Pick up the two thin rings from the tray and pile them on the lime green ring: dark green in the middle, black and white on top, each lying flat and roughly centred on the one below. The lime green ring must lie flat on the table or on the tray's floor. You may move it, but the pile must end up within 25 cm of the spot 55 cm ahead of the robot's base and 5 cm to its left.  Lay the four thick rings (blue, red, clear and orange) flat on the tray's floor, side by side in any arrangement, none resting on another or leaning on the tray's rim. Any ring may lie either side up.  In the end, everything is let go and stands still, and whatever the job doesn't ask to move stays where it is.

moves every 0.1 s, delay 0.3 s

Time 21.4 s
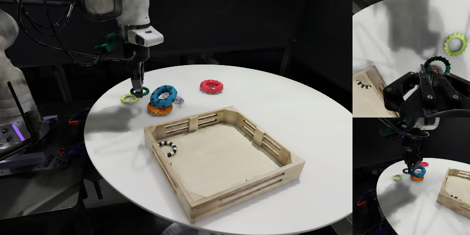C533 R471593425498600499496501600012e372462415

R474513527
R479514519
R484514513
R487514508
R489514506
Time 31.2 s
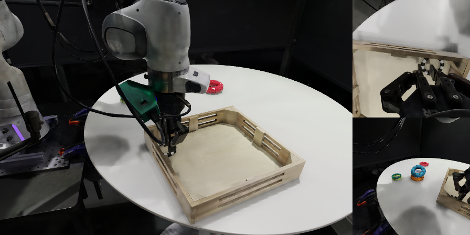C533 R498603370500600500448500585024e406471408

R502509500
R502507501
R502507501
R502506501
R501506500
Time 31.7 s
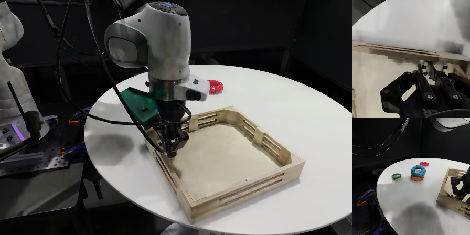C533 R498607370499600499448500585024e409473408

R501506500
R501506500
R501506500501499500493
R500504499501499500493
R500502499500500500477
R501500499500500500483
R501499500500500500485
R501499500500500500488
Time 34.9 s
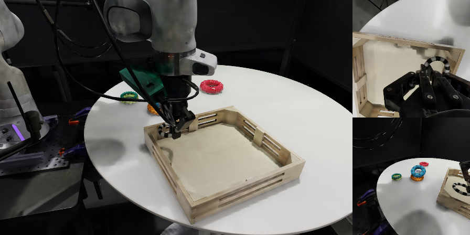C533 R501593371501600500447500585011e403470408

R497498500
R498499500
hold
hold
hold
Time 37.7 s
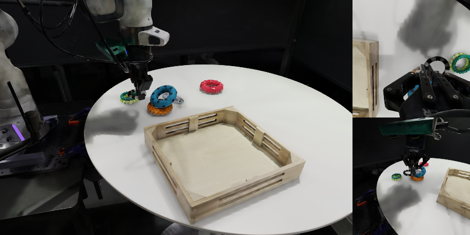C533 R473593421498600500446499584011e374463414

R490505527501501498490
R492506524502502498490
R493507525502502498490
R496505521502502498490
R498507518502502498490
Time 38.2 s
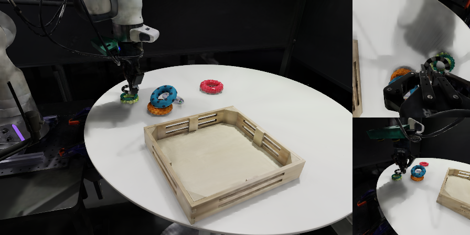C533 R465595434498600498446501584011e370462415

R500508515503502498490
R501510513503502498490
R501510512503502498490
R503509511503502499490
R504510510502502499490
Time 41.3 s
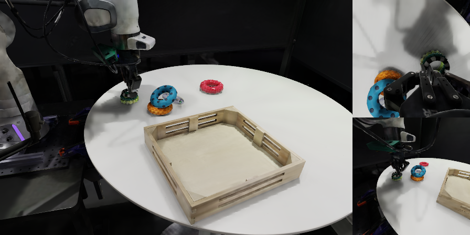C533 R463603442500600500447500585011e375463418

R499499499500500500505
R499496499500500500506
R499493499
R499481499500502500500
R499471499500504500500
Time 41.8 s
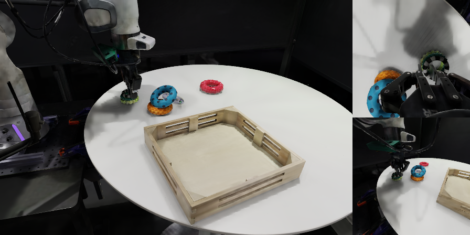C533 R463603442500600500447500585025e374463417

R506465500500512498500
R511463500500520496500
R517468500500526495500
R521473500500528496500
R525478500500529496520
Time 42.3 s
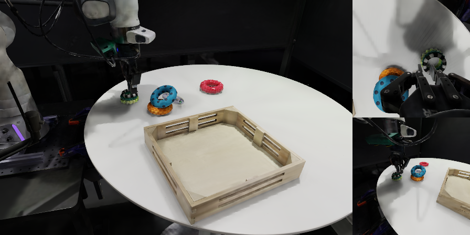C533 R464597442501600500452501588024e370462416

R528481500500530496520
R530483500500530496517
R531485499499530497508
R533488499499530497500
R535491498498529497500
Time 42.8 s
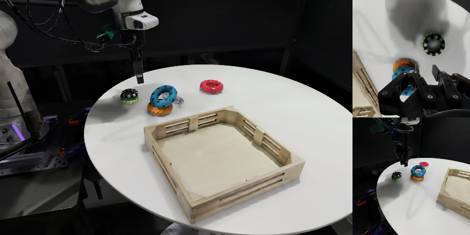C533 R472587442508600500484501599041e366463417

R536494498498529497500
R535497498498526498500
R529499499498521498500
R526503499498518499500
R522505499498516499500
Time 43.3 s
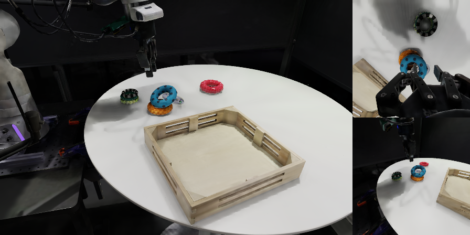C533 R482581442514599498520500598045e369462419

R520506499498514499500
R518507499498512499500
R515506499498509499500
R513508500498508499500
R511509500498508499500
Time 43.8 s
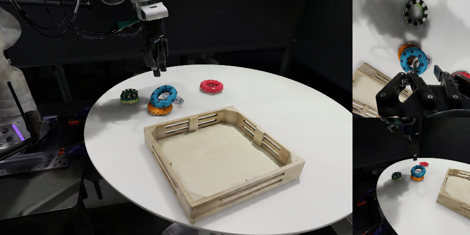C533 R489581441515599495539499592045e375463420

R511511500498508498500
R510510500499506498500
R510508500499504498500
R509506500499503498500
R509504501
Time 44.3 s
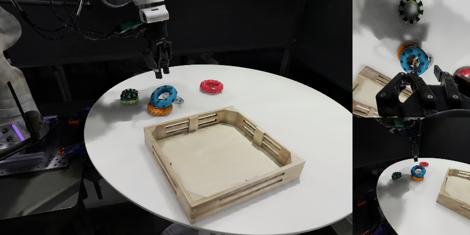C533 R491583441514599493548499588045e379463420

R508503501
R508503501
R507503501
R505503501
R503502501
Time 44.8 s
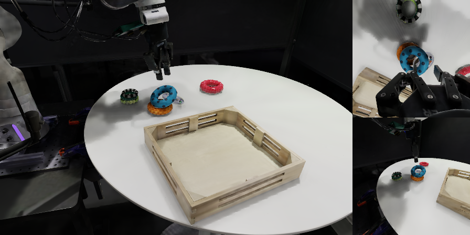C533 R492584441515599492550499587045e380463420

hold
hold
hold
hold
hold
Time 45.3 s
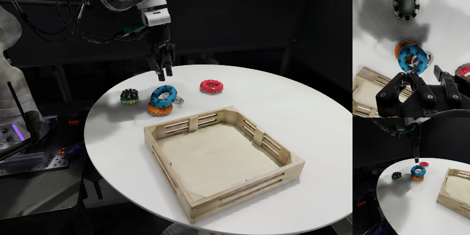C533 R493585441516598492551499586045e382463420

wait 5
R502512498499500501500
R505525497
R506531497
R506533498
R505528499
R504521499
R503514500
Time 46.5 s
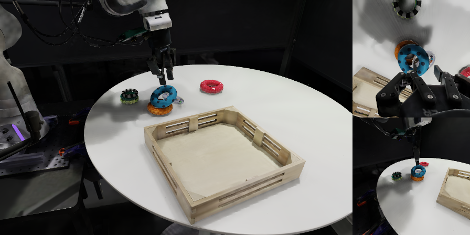C533 R494589440516598490550501586045e385464420

R503510500
R503506500
R502505500
R502503499499500500494
R502503499499500500494
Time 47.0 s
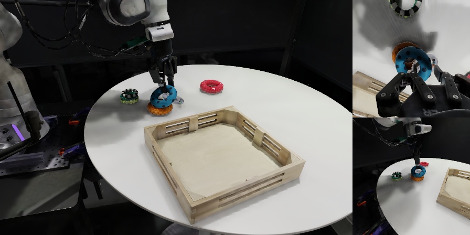C533 R495595440515598491550501586045e391465420

R502503500500500500492
R502503500
R502503500500500501462
R502502500500500500464
R502501500500500500468
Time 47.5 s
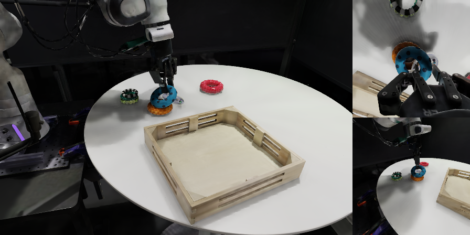C533 R495596440515598490550501587036e391465420

R501501500500500500470
R500499500500500500470
R499497500500500500470
R498487501
R498476502
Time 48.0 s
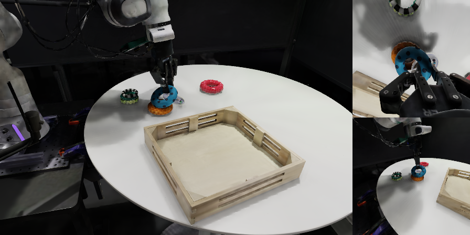C533 R496596440515598490550501586029e391465420

R497462502
R494450501
R491457502
R489469503
R487483503
R487492503501499503490
R490496503
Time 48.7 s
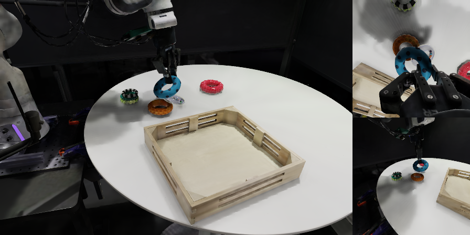C533 R498586439517598489551500586029e387464420

R493497501
R495499500
R497500499
R498501499
hold
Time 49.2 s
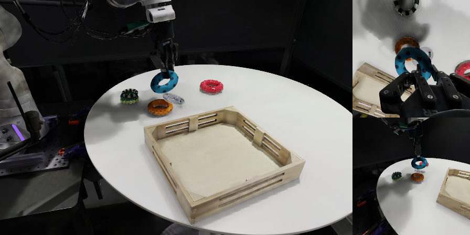C533 R496583440515598490550501586029e383463420

hold
hold
hold
hold
R502497497
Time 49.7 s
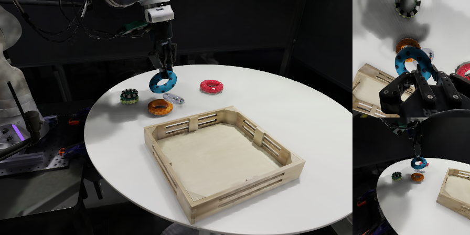C533 R495583440514598490550501586029e383463420

R503495494499499501490
R507494482498498502490
R510494471497497503490
R515497459496496504490
R518499453495495505490
R520503450494495506490
R523506449493494506490
R525509449492494506490
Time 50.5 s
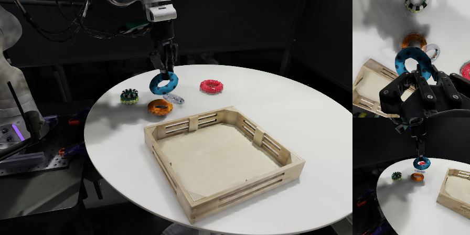C533 R496581433513599489548504588029e383463419

R525511449492494506490
R525512449492494506490
R526512448492494506490
R526512448492494506490
R526512447492494506490
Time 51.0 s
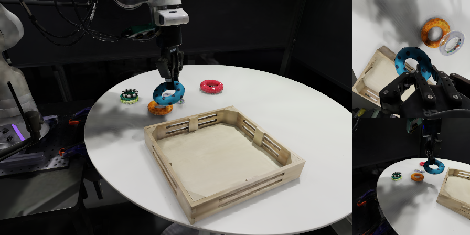C533 R500582415508598484542511590029e388464417

R525512447492494507490
R525512447492494507490
R526512447492494507490
R526512446492494506490
R526513446492494506490
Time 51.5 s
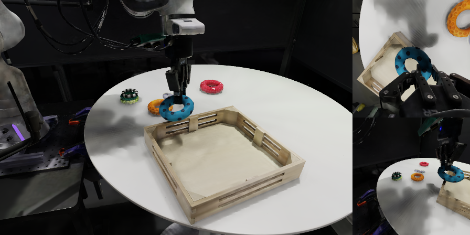C533 R506585398504598478535519592029e396467414

R525514445492494506490
R525515446492494507490
R525516446492494507490
R525519446492494507490
R525521447492494506490
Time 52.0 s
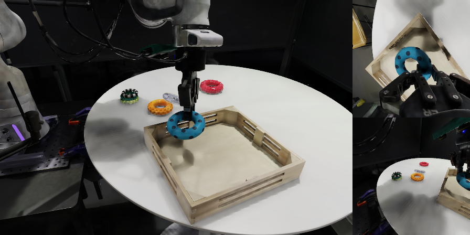C533 R511587381500596472527527592029e405470410

R523525451492494506490
R521526457492495506490
R519525464493495505490
R517525472494496504490
R515523478494496503490
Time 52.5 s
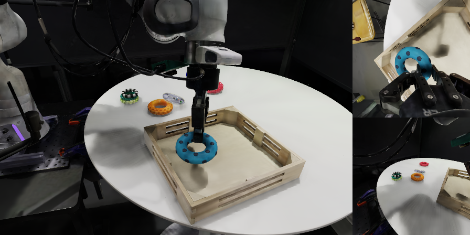C533 R516593364496594466519534592029e414476406

R513521482495497503490
R512519485495497502490
R512515487496497501490
R511514488496497501490
R510514489496498500490
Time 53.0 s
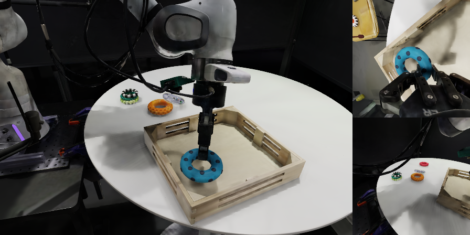C533 R518599358492592463515538591029e420480404

R510515490496498500490
R510516490497498499490
R511514491497498499490
R511511491497498499490
R510509491497499499490
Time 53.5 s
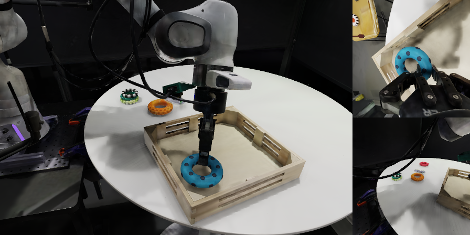C533 R519602357491592462513539591029e422482404

R510508491497499499490
R510507491497499499490
R510508491497499499490
R509507493497499499490
R507506495
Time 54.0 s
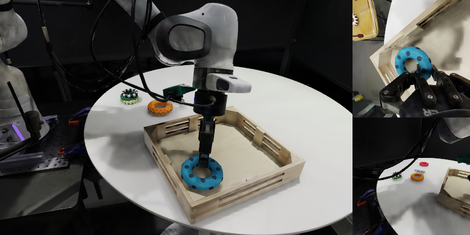C533 R519604357491592462513539591029e423483404

R504503497
R502500499
hold
R499498501
R498498501
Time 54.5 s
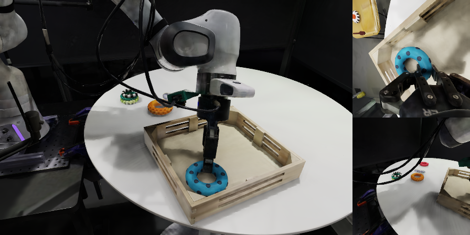C533 R521606355492591459512541590029e425485403

R497499501
R497499501
R497499501
R497499501
R497499501
R497499501
R497499501500500500514
R497499501500500500505
R497499501500500500513
R498499501500500500507
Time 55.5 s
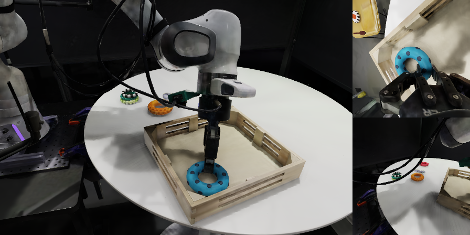C533 R522606355493591459512542590029e425485403

R499492505500500500507
R500485508
R501473513501499501500
R500464518
R496461526502498505500
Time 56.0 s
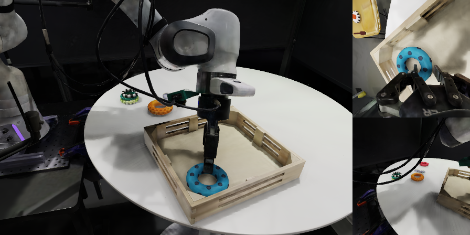C533 R522605355493591459512542590042e424484403

R494461533504497507500
R491469542505496508500
R490476548506496508500
R489485552506496508500
R488491554506496508500
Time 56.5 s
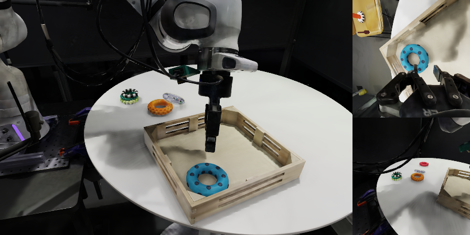C533 R522592361493591458510542590042e420480406

R486496554507496508500
R485499554507496508500
R485500554507496508500
R485501554506496509500
R485502554506496509500
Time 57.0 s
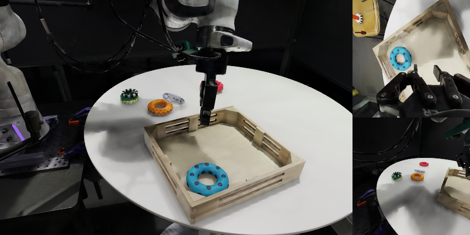C533 R519587378489592461503539592042e416477410

R485502555506496508500
R485503554507496508500
R484502554507496508500
R484502554507497508500
R485502554506497508500
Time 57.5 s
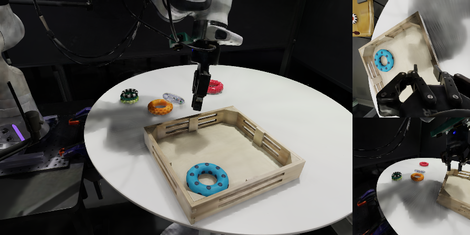C533 R515587396484592464496535593042e416476414

R485502554506497508500
R486502555506497508500
R487502555506497508500
R488503555506497509500
R489504556506498509500
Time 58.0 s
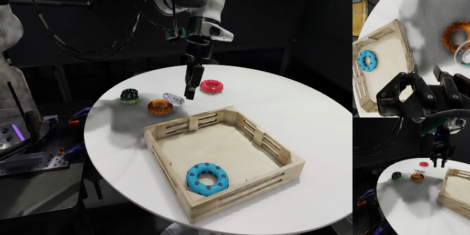C533 R511588414480592467488531594042e415476418

R490506556506498509500
R492509554506499508500
R494511549506499508500
R496511542506500508500
R497511536505500507500
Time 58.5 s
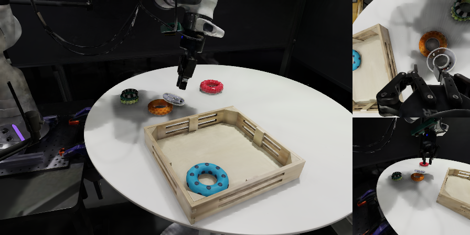C533 R505589432476592470481526595042e416476422

R499511530505500506500
R499510527504501506500
R499509524504501506500
R500507522504501505500
R500508519504501505500
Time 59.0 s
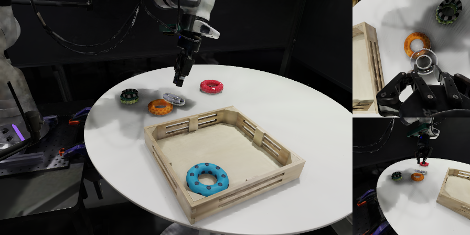C533 R502592442473592471477523595042e418478424

R499509517504501505500
R499511516504501505500
R499511516504501505500
R500510515504501504500
R501507515504502504500
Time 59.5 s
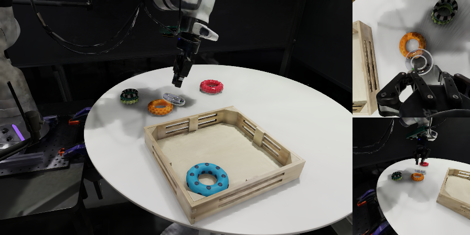C533 R501594445471592472476522595042e419479425

R502505514504502504500
R503504514504502503500
R503504514503501503500
R503504514503501503500
R503504511503501503500
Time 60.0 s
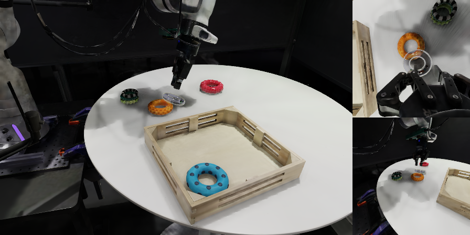C533 R501595446470591472476521595042e420480425

R502502507502501503500
R501501502
hold
R500499498
R499498498
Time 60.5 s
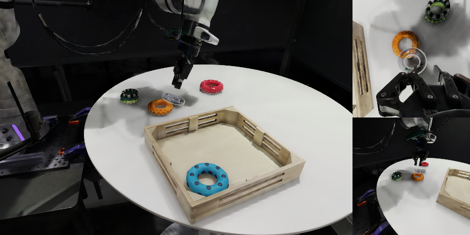C533 R501597449468591475477518596042e422481426

R499499498
R499499499
hold
hold
hold
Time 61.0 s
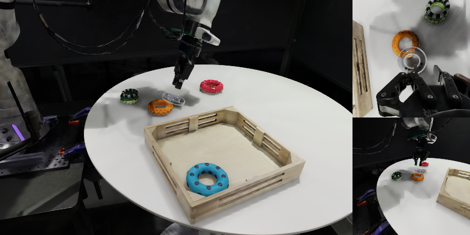C533 R502597449467591476477517596042e423482426

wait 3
R495510497
R491522494499499499500
R489527493
R491529493
R494524494
R497520495
R500515497500500497500
R502512497500500497500
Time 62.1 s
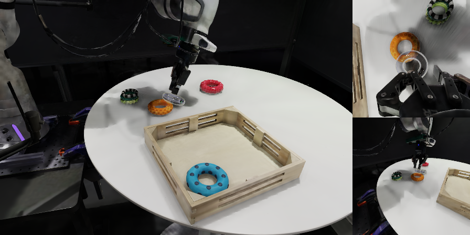C533 R498602448465591475476517596042e423482426

R503510498499500497494
R503508499499499497494
R503508499499499497493
R503508499499499497500
R503507499499499497495
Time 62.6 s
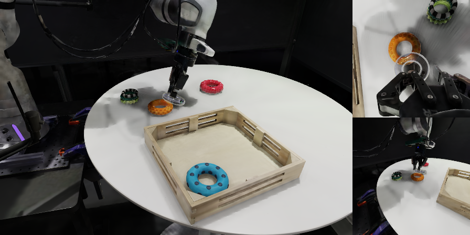C533 R497605447465591476476517596039e423482426

R503506498
R502504498499500498466
R502502499499500499469
R501501500500501499472
R501500500500500500477
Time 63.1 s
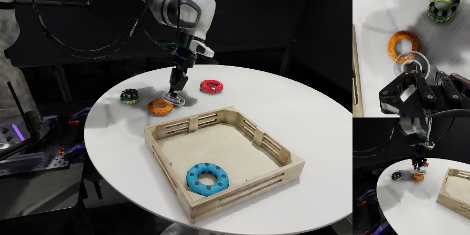C533 R497606447467591475476517595030e423482426

R501498501500500500477
R500496501500500500477
R502486502
R503476503
R503461502
R501448501
R498455500
